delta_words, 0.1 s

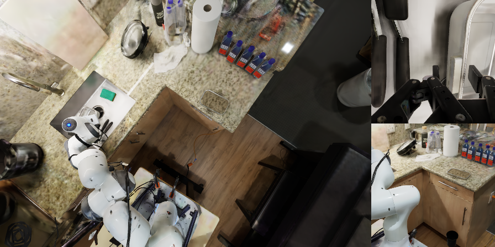R -702 1036 114, -28 95 13, -87 -31 37, 42. Camera 1082, -1 99 10, 100 1 0

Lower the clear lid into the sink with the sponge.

R right 0 tipaway 0 open 1
